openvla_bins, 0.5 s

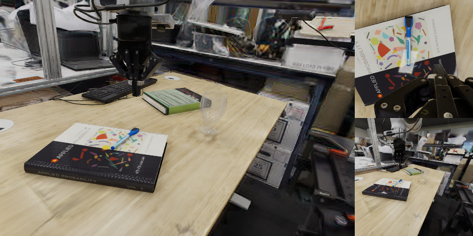R -98 -66 527, -3 94 33, 94 14 -30, 0. Camera 349, 11 -90 -42

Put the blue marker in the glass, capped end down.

95 153 126 156 130 133 101
